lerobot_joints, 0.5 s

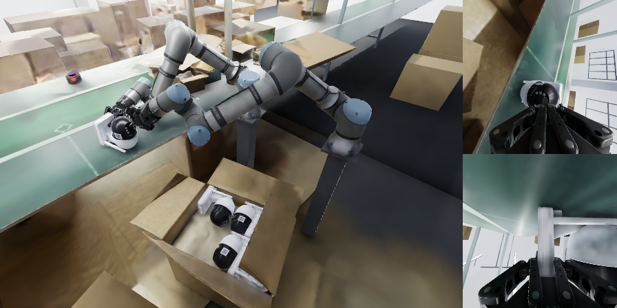R joints -130 -143 -97 37 136 -207, 608 -711 101, 95 14 -28, -18 97 -16, 25. L joints -129 -145 -62 -13 67 -72, 593 -508 169, 31 -76 -58, 21 -53 82, 0. Camera 1049 344 756, -61 -43 -66, -57 82 0
{"right_j1.pos": -130.3, "right_j2.pos": -143.3, "right_j3.pos": -97.0, "right_j4.pos": 36.7, "right_j5.pos": 135.6, "right_j6.pos": -207.3, "right_grip.pos": 29, "left_j1.pos": -128.9, "left_j2.pos": -144.8, "left_j3.pos": -61.7, "left_j4.pos": -12.6, "left_j5.pos": 66.8, "left_j6.pos": -72.3, "left_grip.pos": 0}

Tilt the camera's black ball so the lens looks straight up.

{"right_j1.pos": -130.3, "right_j2.pos": -143.3, "right_j3.pos": -97.0, "right_j4.pos": 36.7, "right_j5.pos": 135.6, "right_j6.pos": -207.3, "right_grip.pos": 0, "left_j1.pos": -129.5, "left_j2.pos": -145.4, "left_j3.pos": -61.1, "left_j4.pos": -12.6, "left_j5.pos": 67.0, "left_j6.pos": -72.8, "left_grip.pos": 0}
